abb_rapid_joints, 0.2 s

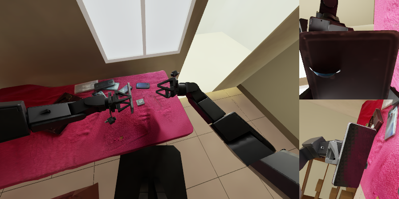R joints -22 24 35 -82 -112 18 60, 517 -28 190, 1 100 0, 33 0 -94, 99. L joints 44 -57 -91 97 -42 26 21, 459 127 164, 25 -96 -16, 2 17 -98, 73. Torso joints 61. Base. Camera 220 24 563, 53 -1 -85, 0 -100 1
T_ROB_R: MoveAbsJ [-22.3,23.9,34.8,-82.2,-112.3,18.0,60.5], vmax, fine, tool0;
T_ROB_R: g_MoveTo 99.2;
T_ROB_L: MoveAbsJ [43.9,-57.1,-90.6,97.4,-42.0,26.5,20.7], vmax, fine, tool0;
T_ROB_L: g_MoveTo 73.3;
Set_torso [60.7];
Set_base [0.0,0.0,0.0];

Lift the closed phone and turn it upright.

T_ROB_R: g_MoveTo 100.0;
T_ROB_L: MoveAbsJ [43.9,-54.2,-89.8,92.7,-45.0,32.6,25.1], vmax, fine, tool0;
T_ROB_L: g_MoveTo 57.6;
Set_base [-0.1,0.0,0.0];
